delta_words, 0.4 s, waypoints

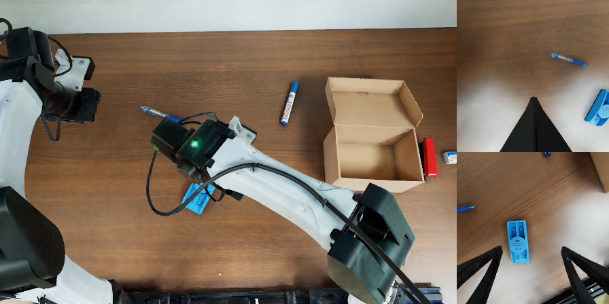R -2 663 209, 17 95 26, 84 0 -54, 91. L -303 628 334, 4 95 32, 100 -1 -9, 0. Camera 791, 1 94 35, 100 -1 0

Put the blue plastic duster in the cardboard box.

R left 48 down 83 away 5 tipnear 3 ccw 5 tipleft 1 open 6 L tipaway 0
